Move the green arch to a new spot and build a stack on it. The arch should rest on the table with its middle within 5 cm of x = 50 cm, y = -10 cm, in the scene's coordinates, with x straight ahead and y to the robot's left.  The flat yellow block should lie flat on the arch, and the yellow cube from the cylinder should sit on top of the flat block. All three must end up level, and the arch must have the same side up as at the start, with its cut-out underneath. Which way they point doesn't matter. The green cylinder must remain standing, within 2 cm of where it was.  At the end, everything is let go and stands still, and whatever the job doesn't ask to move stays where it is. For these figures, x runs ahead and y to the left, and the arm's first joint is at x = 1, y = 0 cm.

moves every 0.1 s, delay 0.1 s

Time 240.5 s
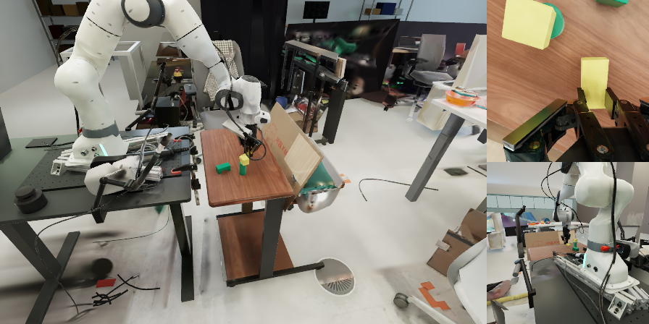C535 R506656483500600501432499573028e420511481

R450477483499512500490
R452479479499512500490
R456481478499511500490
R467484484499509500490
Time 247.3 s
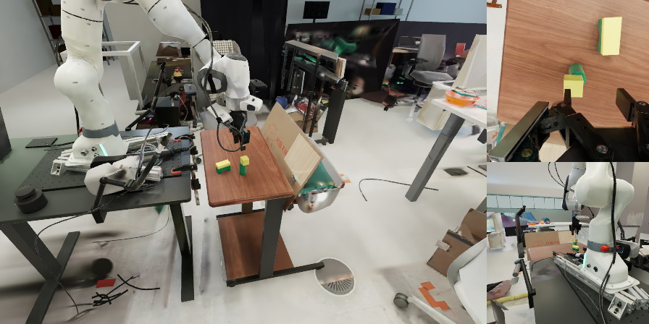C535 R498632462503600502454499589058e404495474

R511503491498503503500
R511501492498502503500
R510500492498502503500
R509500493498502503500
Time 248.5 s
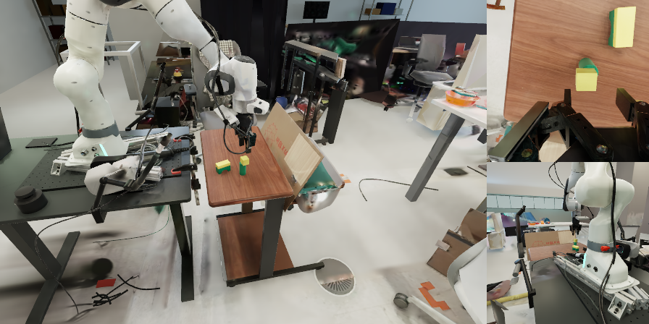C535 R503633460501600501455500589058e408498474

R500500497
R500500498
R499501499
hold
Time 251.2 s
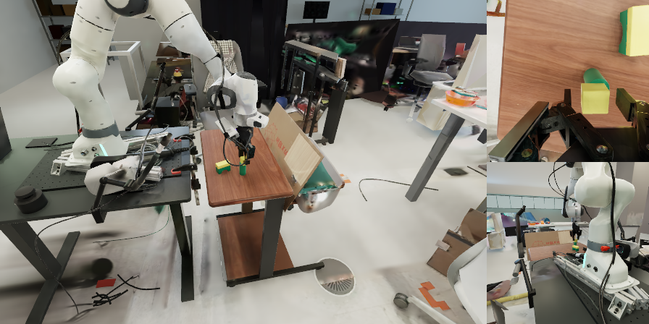C535 R502647459499600499457501590058e415504475

hold
hold
hold
hold
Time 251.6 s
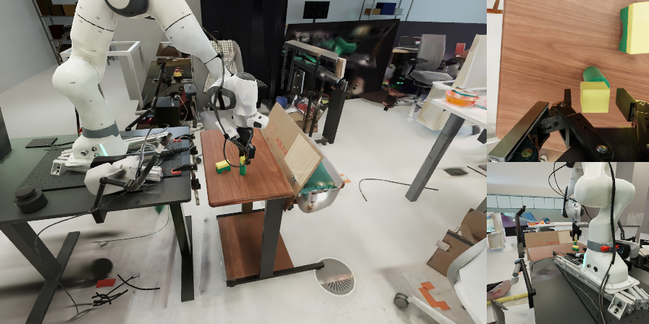C535 R503647459500600500457500590058e416505474

R499500501500500500460
R499500501500500500460
R499500500500500500460
R499500500500500500460
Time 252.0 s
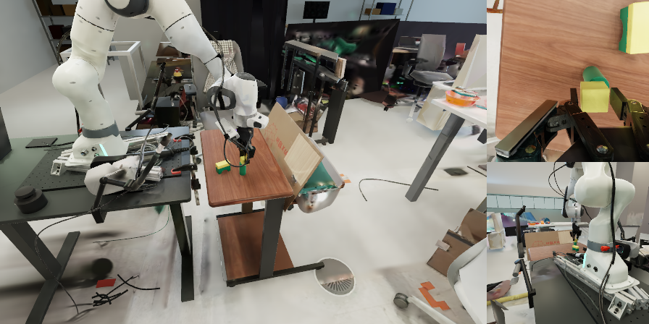C535 R503647459500600500457500590040e416505474

R499500500500500500465
R499500500500500500470
R499500500500500500470
R499492500500500500470
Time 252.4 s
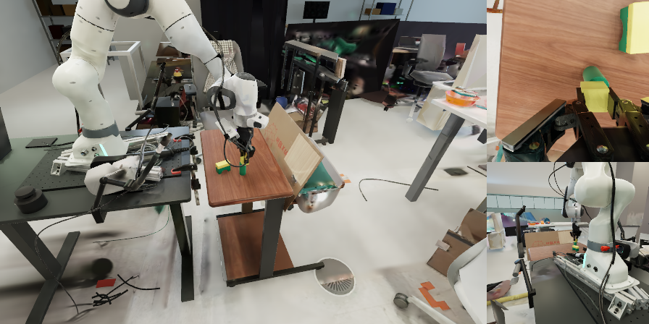C535 R503647459500600500457500590030e415504474

R499485500
R486473504500499500490
R472462507500498500490
R456466511500497501490
R447473512499496502490
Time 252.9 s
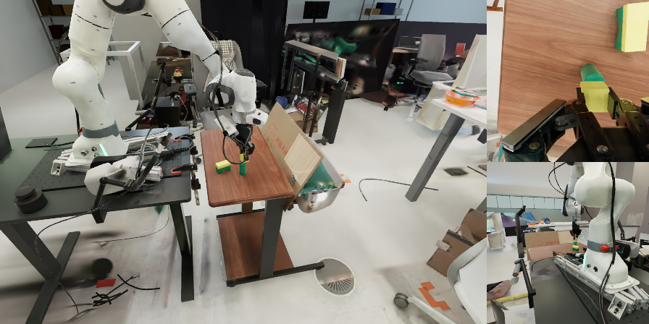C535 R502643460501600501457500590030e412502474

R446482511499496502490
R456488507498497501490
R465496504498497500490
R472500502498498500490
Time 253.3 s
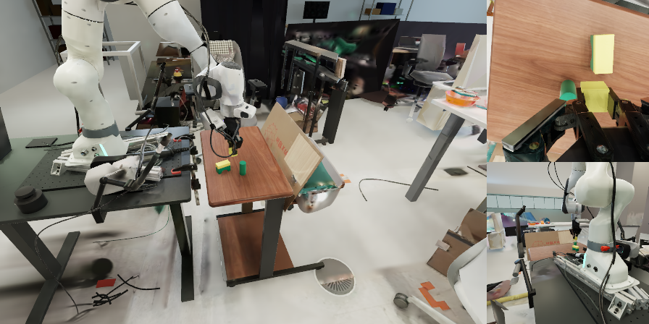C535 R490639464500600502454498589030e404495474

R476503502498498500490
R480503502498498500490
R484502502498497500490
R486500503498497500490
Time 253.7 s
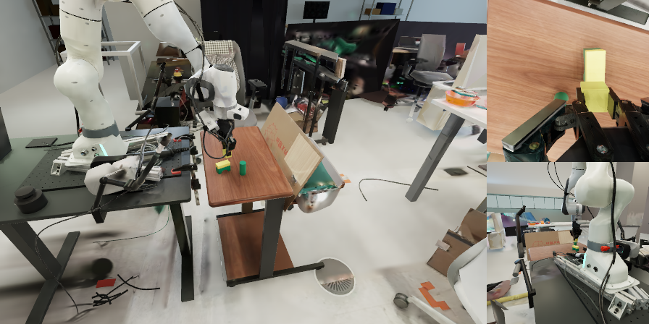C535 R484642464500600501454499589030e402494474

R488499503
R488499503
R488499503
R490497502
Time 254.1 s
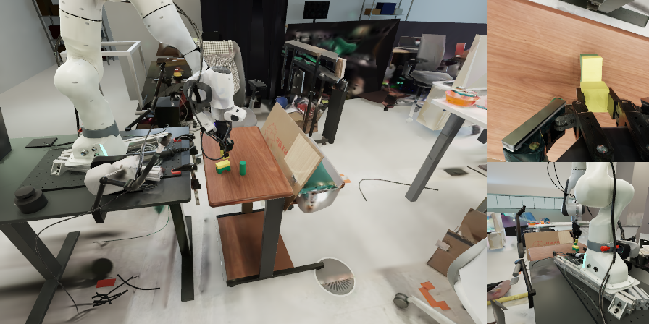C535 R481643465500600501453499588030e402494474

R493495502
R495494502
R496493502
R496493501
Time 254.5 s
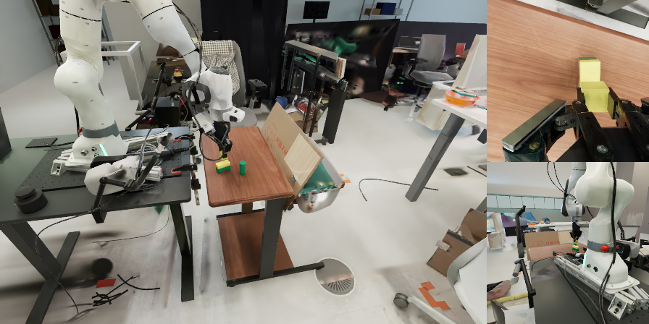C535 R480644465500600501452499588030e402493474

R496493501
R496494501
R497496500
R497498499
R499500498
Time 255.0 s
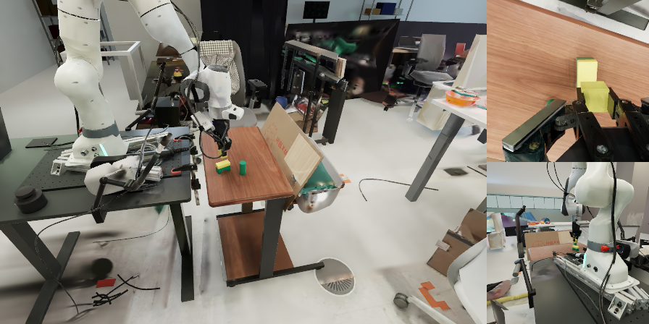C535 R479642466500600500450500587030e400492474

hold
hold
hold
hold
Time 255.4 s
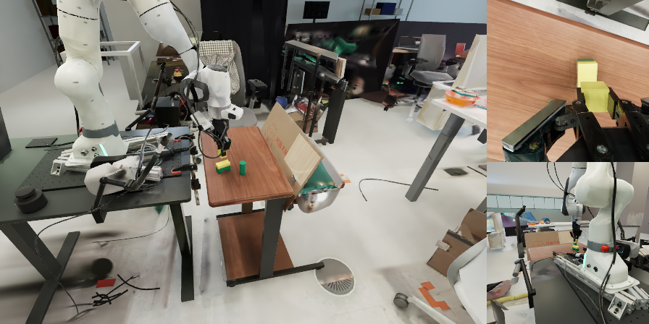C535 R479642465500600500451500587030e400492474

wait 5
R501508500
R500514500
R501518500
R501517501
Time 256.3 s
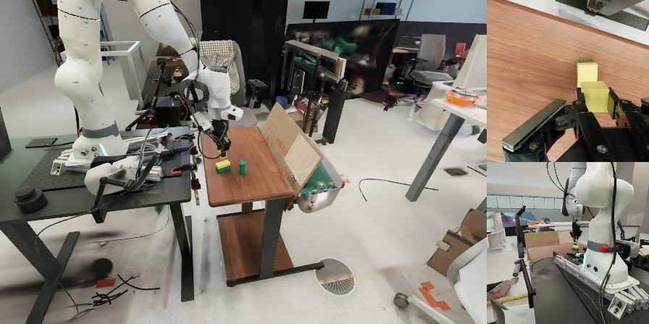C535 R478644465500600499451500587030e401493474

R502516502
R503514502
R504513502
R505512502
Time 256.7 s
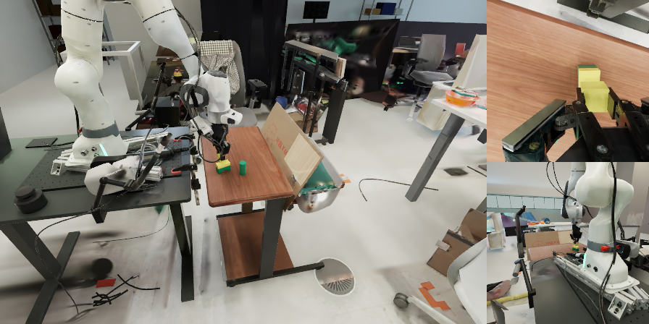C535 R478648465499600498451501587030e404495475

R505511502
R505510502
R505508502
R505506502
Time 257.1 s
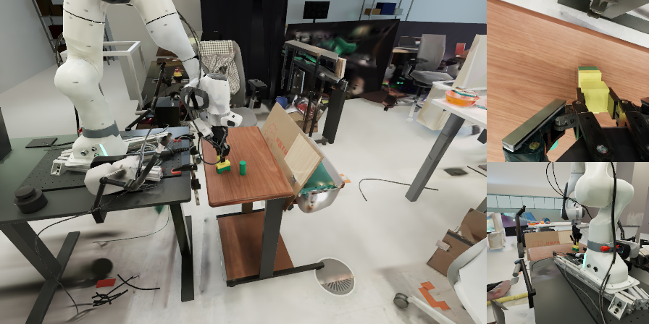C535 R477650465499600497451502587030e405496476

R505504502
R505503502503500499490
R505502502503500499490
R504502501
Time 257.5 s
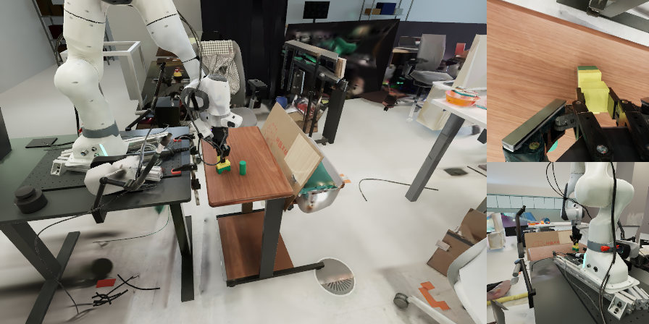C535 R478651465500600498452501587030e406496475

R503502500
R502501500
hold
hold
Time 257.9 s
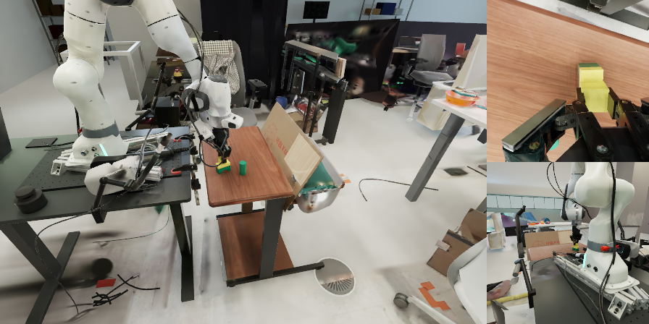C535 R479651465500600500451500587030e407497475

R499500501500500500527
R499500500500500500527
R499500500500500500527
R499500500500500500519
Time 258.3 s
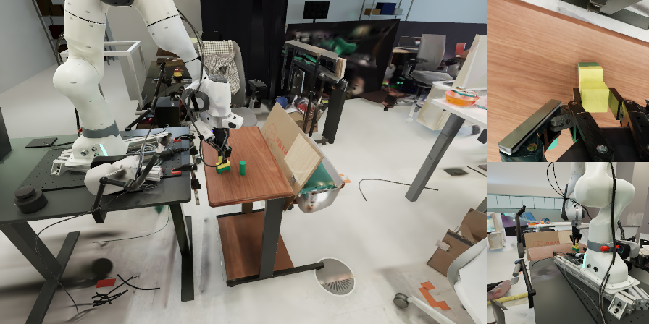C535 R479651465500600500451500587042e407497475

R499499500500500500510
hold
R499484500
R499469500
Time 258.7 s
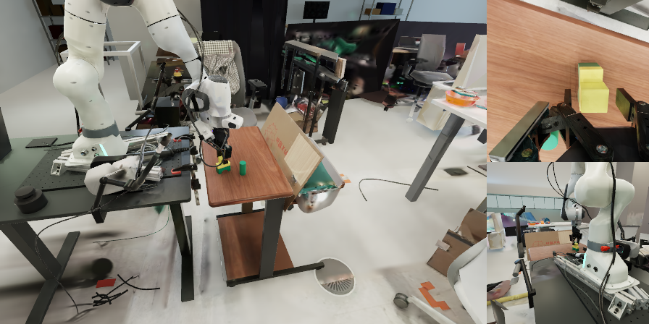C535 R479651465500600500451500587057e406496475

R499445500
R496425500
R494435501
R491454501
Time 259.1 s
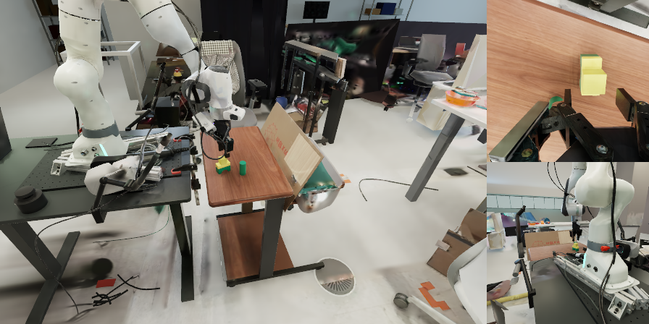C535 R482640465501600501450500587057e400492474

R487477501
R485493500498502503500
R486499499497502503500
R488499499497502503500
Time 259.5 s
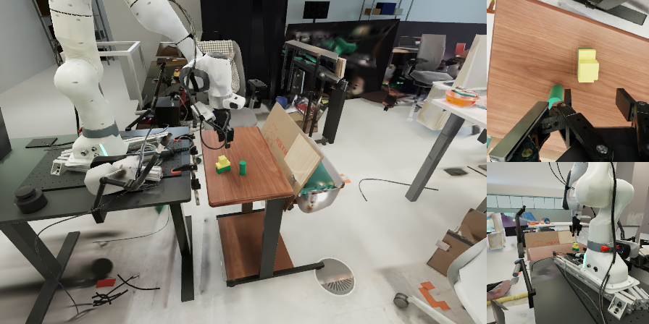C535 R481632465502600502450499587057e393488472

R492497500
R495496500
R497495500
R499496499
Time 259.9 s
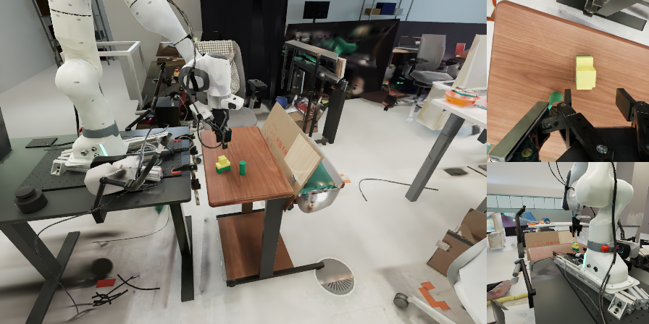C535 R479632465500600499451500587057e393488472

R499498500
R500499500
hold
hold
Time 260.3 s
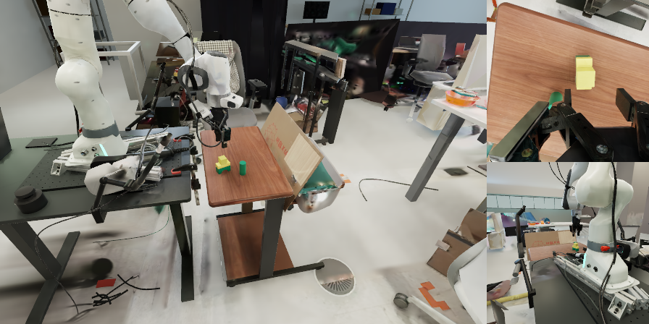C535 R479631465500600500452500588057e391487472

hold
hold
hold
hold
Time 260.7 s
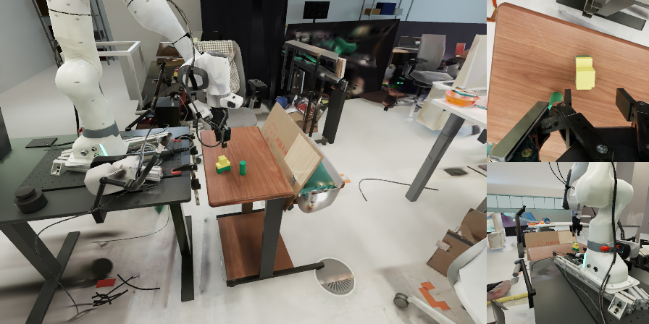C535 R479631465500600500452500588057e391487472

hold
hold
hold
hold
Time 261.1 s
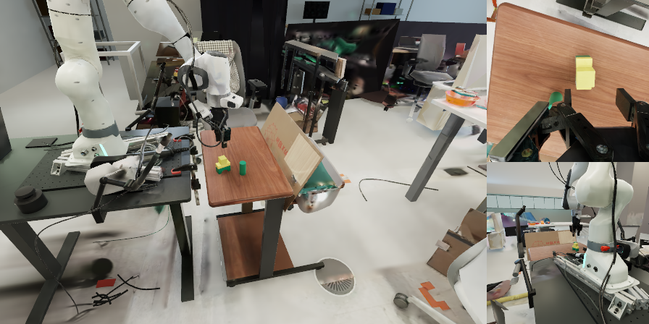C535 R479631465500600500452500588057e391487472

hold
hold
hold
hold
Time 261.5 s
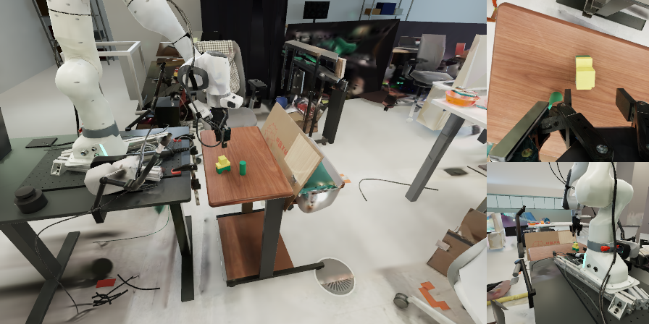C535 R479631465500600500452500588057e391487472

done
